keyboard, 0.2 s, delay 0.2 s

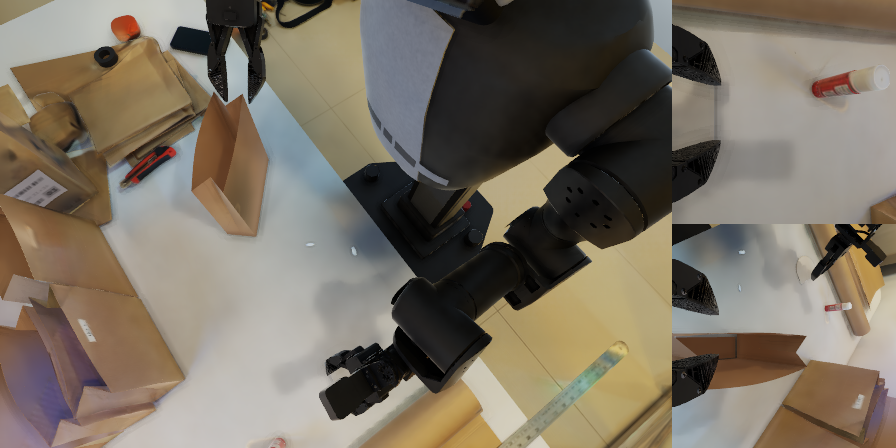R -180 585 440, -7 67 -74, -100 0 9, 40. L 3 829 -73, -44 86 -26, -49 1 87, 56. Camera 875, 0 95 31, 100 0 0

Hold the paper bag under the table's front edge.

R> f7 s7 x4 L> a3 f10 s5 x1
